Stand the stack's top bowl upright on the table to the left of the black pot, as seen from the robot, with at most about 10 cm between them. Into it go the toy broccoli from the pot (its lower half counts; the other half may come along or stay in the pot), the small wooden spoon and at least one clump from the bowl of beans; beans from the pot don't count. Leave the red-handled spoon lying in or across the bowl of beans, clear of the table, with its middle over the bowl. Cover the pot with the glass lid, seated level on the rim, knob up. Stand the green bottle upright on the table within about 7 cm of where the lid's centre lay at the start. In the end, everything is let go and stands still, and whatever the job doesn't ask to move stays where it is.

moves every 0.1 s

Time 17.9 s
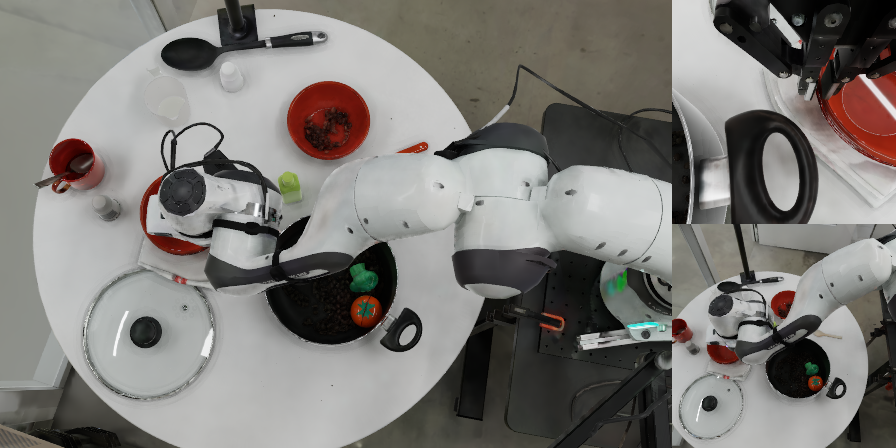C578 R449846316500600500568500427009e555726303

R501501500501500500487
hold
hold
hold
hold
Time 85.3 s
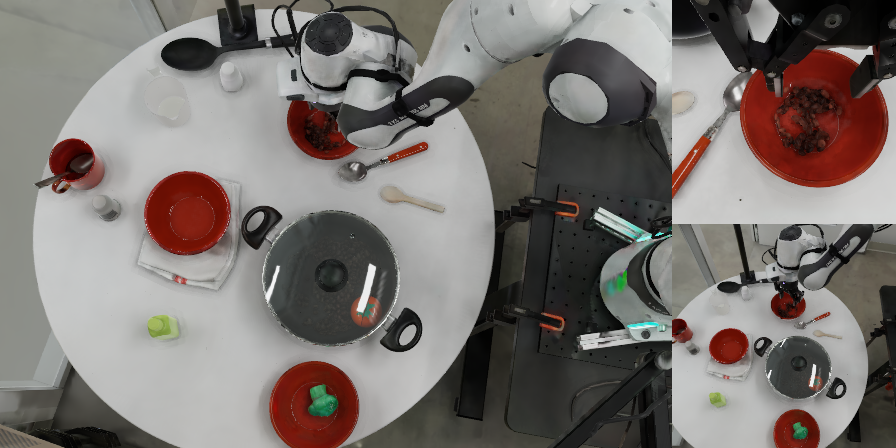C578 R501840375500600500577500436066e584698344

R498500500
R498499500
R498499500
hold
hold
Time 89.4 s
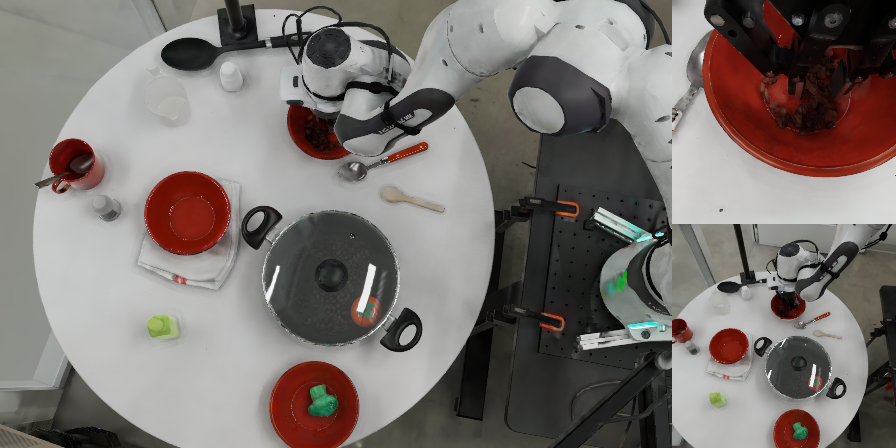C578 R500857379499600501569501428031e579711346

R502426497
R507436493
R511453490498499497490
R514475487497499496490
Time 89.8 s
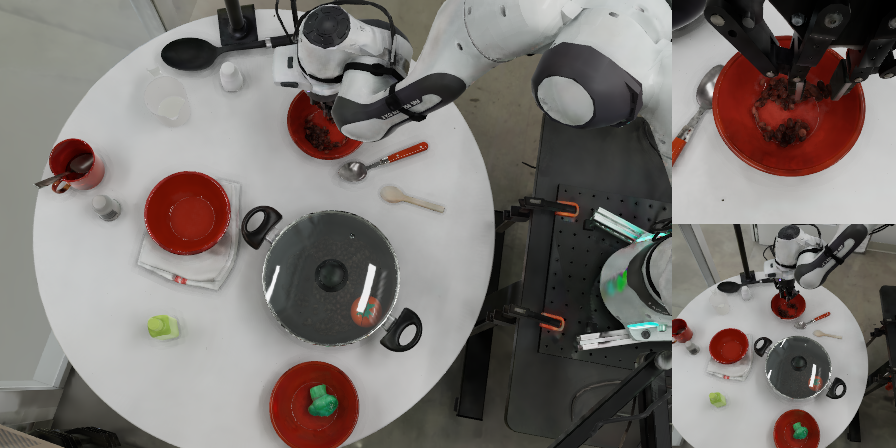C578 R498841381498600503570503428031e583702345

R513489486497500497490
R511494487496500497490
R509493489497500498490
R507492491497500498490
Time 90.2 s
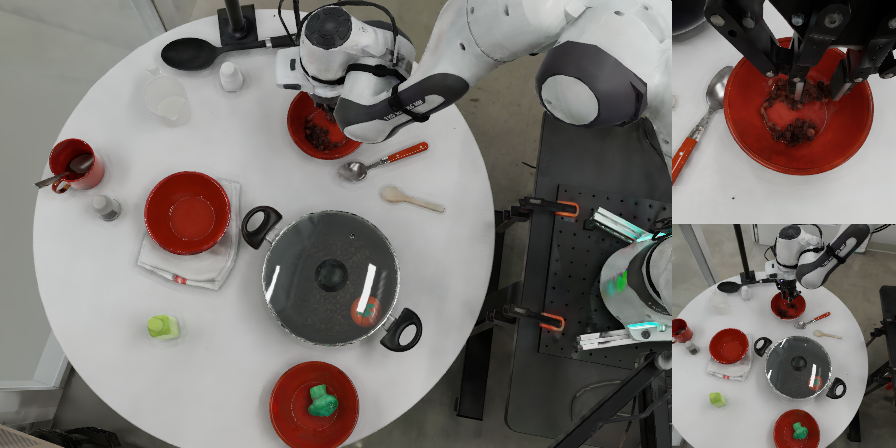C578 R500841379499600502570502428031e583700345

R506491492
R504492495
R503495497
R502498499
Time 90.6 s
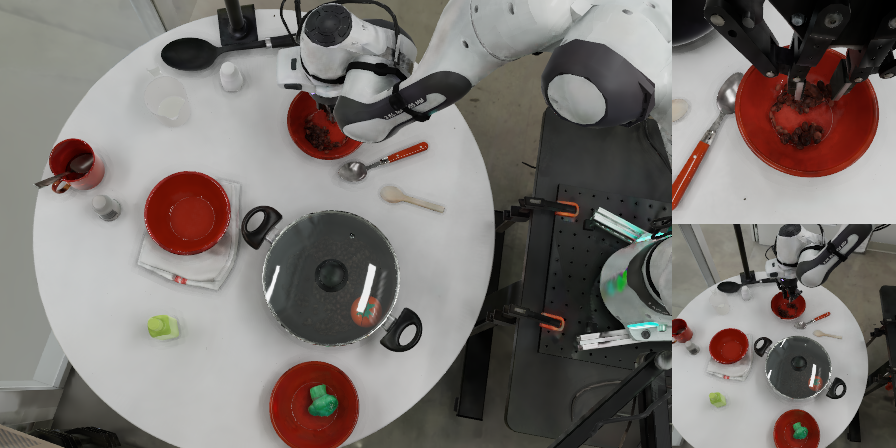C578 R501839377501600500569499428031e584698344

hold
R500502501
R499502501
R498502501
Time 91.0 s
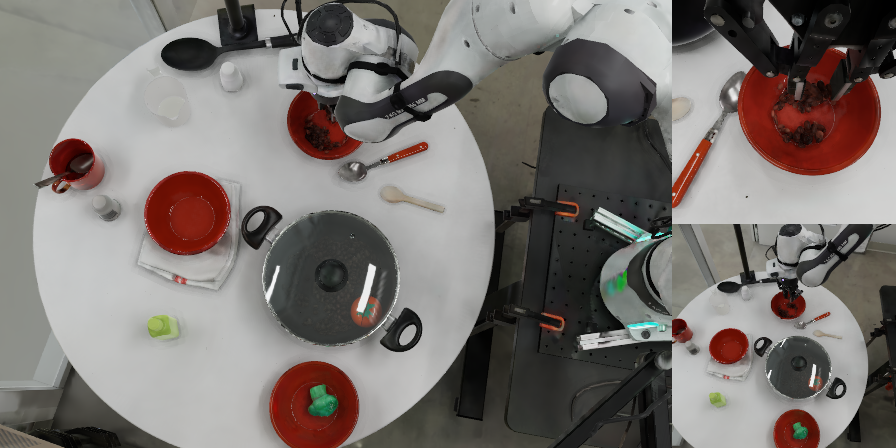C578 R502839377501600500570499428031e584698344

R498501501
R498501501
R498501501
R498501501
R498501501
R498501501
R498501501
R498501501
R498501501
R498501501
R498501501
R498502500
R498502500
R498502500
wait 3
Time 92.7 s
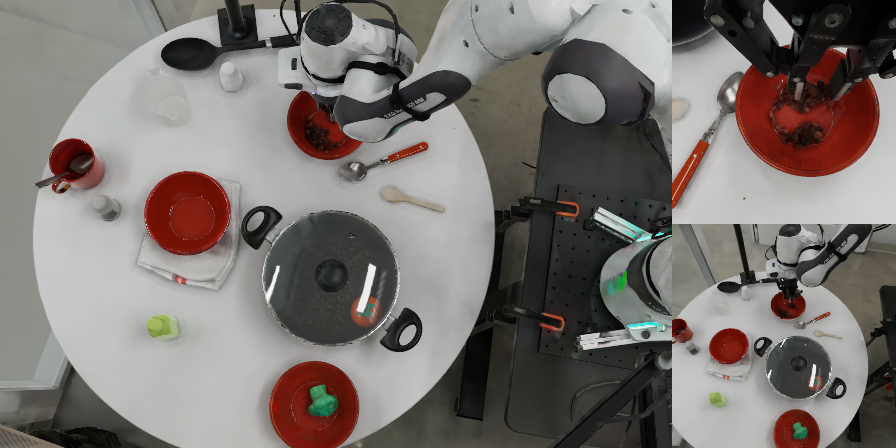C578 R501839378501600499570499428031e584698344

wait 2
R500494486500501500490
R499488472500502500490
R499484463500503500490
R502479456501504499490
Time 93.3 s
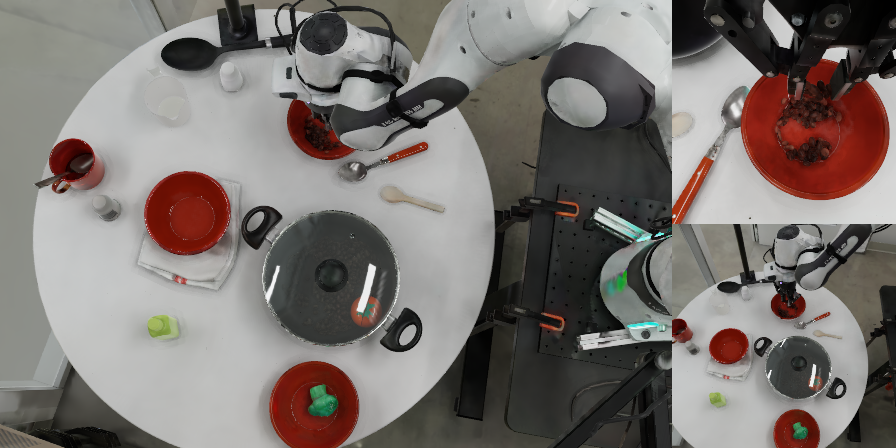C578 R499838371500600498570499428031e583697343

R504475453502505499490
R507473453502506500490
R508472453502506500490
R509472454502506500490
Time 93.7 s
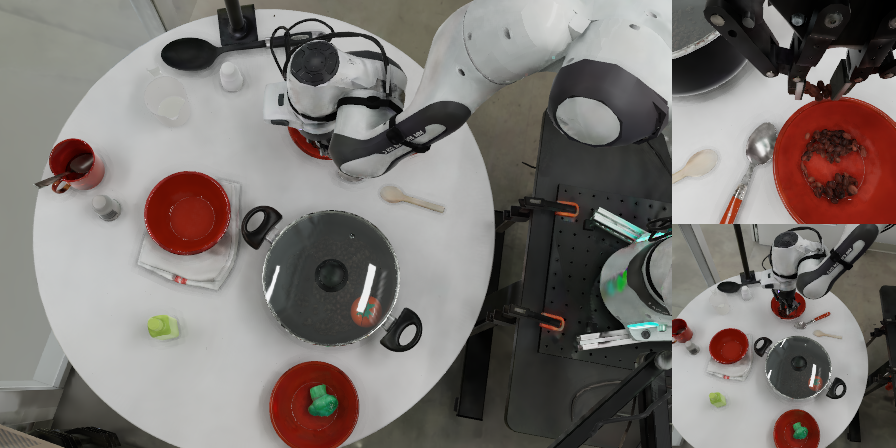C578 R497833357501600498567498426031e582691337

R510472456502506500490
R509472456502506501490
R509473455502506501490
R509474456502506501490
